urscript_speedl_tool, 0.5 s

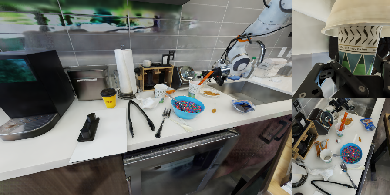R 450 269 860, -91 31 26, -27 1 -96, 68. Camera 370, 0 49 87, 100 0 0

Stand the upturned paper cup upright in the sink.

speedl(in_tool([-0.094, 0.030, -0.173, 0.04, -0.19, 1.10]), a=5)
rq_move(61)
